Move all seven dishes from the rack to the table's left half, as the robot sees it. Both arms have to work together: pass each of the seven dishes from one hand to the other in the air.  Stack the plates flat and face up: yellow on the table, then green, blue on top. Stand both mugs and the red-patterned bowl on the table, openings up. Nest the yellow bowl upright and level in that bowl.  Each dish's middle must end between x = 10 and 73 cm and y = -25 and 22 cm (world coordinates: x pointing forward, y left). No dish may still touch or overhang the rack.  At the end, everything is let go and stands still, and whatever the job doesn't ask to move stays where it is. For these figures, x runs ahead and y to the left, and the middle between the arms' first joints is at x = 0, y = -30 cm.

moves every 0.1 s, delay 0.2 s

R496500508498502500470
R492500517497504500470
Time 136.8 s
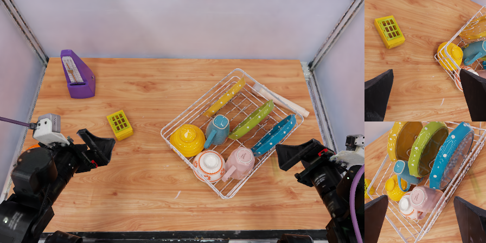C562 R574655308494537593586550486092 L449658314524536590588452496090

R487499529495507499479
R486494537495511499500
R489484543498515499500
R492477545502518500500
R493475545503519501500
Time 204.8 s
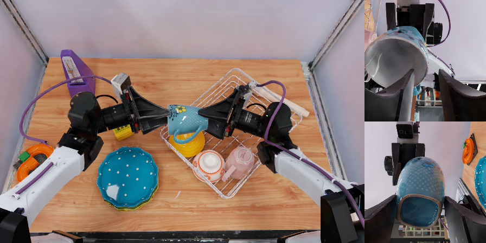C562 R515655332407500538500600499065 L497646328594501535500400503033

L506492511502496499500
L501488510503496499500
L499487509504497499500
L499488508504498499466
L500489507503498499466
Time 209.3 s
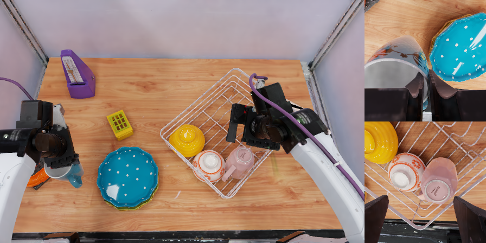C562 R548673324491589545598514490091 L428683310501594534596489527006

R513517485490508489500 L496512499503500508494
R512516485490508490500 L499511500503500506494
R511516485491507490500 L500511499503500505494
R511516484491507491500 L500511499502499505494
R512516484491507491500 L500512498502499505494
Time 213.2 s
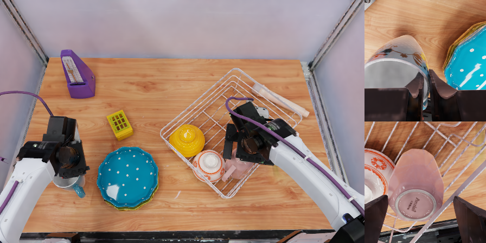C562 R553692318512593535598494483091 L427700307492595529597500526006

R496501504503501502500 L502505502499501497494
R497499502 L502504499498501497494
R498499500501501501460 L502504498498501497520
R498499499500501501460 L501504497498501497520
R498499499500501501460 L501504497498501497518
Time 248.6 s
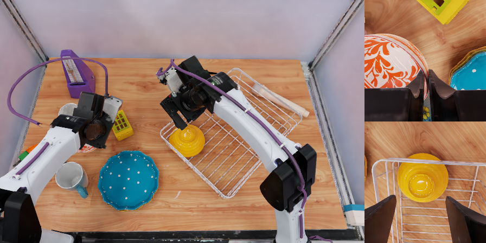C562 R504682346465588532568500574070 L439701333500590543591518463005

R508526485493497489500 L493499498501503508495
R508524485492498490500 L493498498500502507495
R508522485492498491500 L493498497499502506495
R508521484492498492500 L494498496499503505495
R507520484492498493500 L495498496499503505495
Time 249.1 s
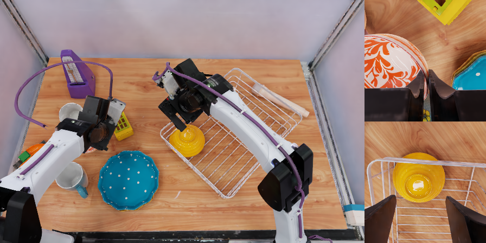C562 R505684346468589533566496575070 L438702333496589545590523463005

R506518485492498494500 L495498496499502504495
R505515488494499495500 L496498496499502503495
R505511491495500496500 L497499495
R504507495497500498500 L498499495
R502503498 L499499496
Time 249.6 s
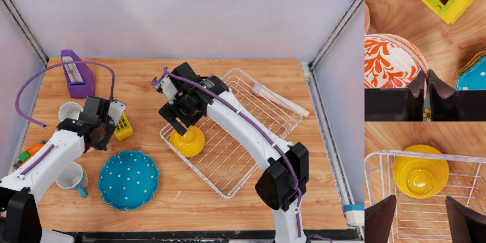C562 R506688343473592527565497576070 L437702334494589545588526460005

L500498496
L500498498
L501497499
L501497500
L501497500
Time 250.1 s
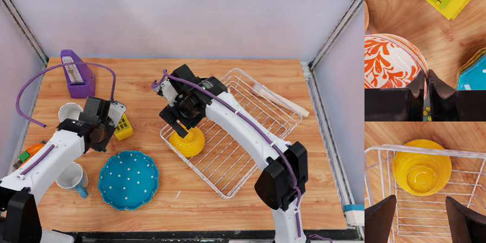C562 R506689342474593525564497576070 L437703332493590543588526459005

L501498501
hold
hold
hold
hold
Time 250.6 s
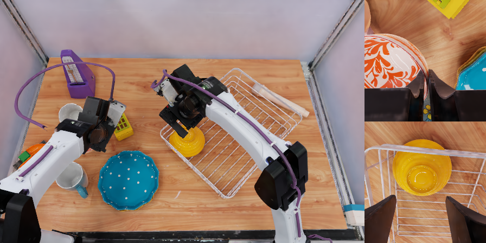C562 R506689342474593525564497576070 L437702332493590544588526460005

L501499502498499499495
L500497502497499498495
L499493504494499497495
L500489508492500496495
L499486512490500495495
L497489511488500495495
L496491507486500495495
L495493505485501495495
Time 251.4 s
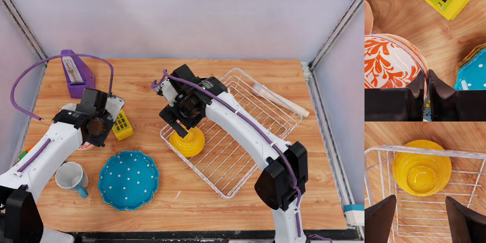C562 R506689342474593526564497576070 L437697335496592538589521459005

L495493504484501495495
L495493504484502494495
L496494503484502494495
L496495501484502494495
L497496499484502495495
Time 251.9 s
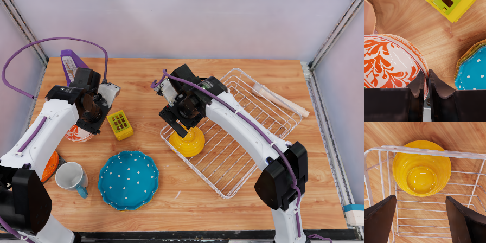C562 R506689343474593526564497576070 L435692340501596527590510458005

L497497498485502495495
L498498497486502495495
L498499496487501495495
L501499492492498498495
L505500489497496501495
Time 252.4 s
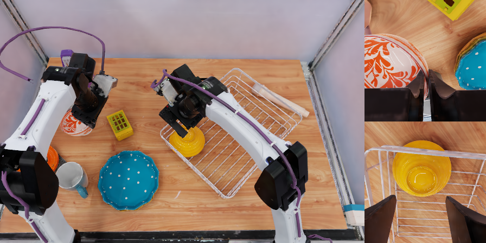C562 R506689343474593526564497576070 L434688342505599516590503457005

L510501485503491505495
L513502482508487508495
L517501484514485510495
L516500491519483511495
L510507498518483509495
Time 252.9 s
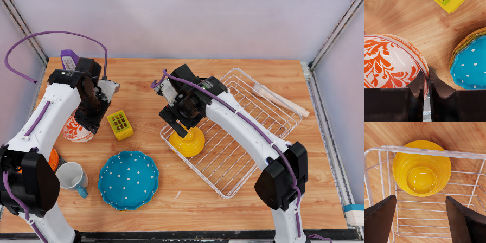C562 R506689343474593526564497576070 L437691336498599516592508462005

L505514503514485507495
L501517507511487506495
L499515508509490505495
L500512507507493503495
L499509507506495502495
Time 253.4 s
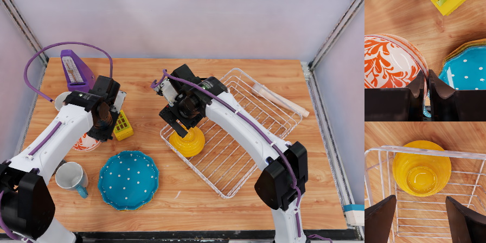C562 R506689343474593526564497576070 L441696333486595528595521476005

L498508506504496501495
L498508505503497501495
L498509504503497501495
L498510503502498501495
L498508502502498501495
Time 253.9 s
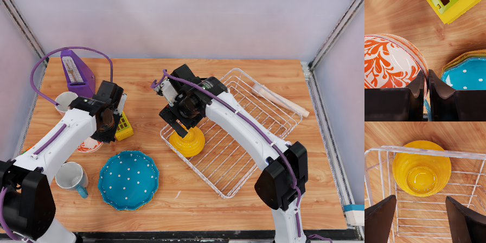C562 R506689343474593526564497576070 L441699334485594531595523479005

L498504503
L498502503
L498501503
L498501502
L498501501
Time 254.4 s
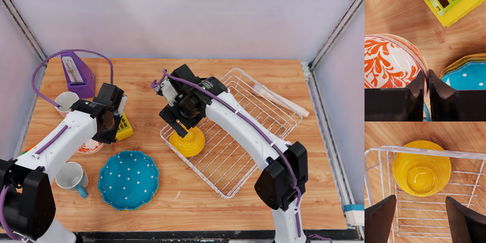C562 R506689343474593526564497576070 L441701334485594532595523479005

L498501501
L498502500
hold
hold
hold
